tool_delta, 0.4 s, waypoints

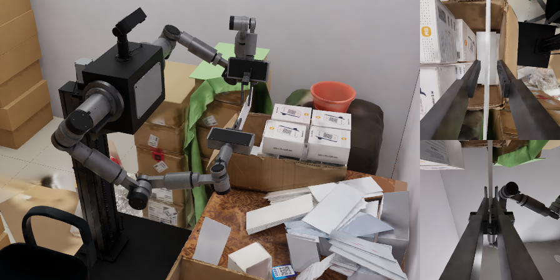R 111 1023 1626, 27 -3 96, -96 -2 27, 3. L 142 1012 1746, -7 96 -26, -97 0 25, 22. Camera 1331, 0 56 83, 100 0 0

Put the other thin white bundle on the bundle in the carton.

R500502500499500498497 L500500499500500501478
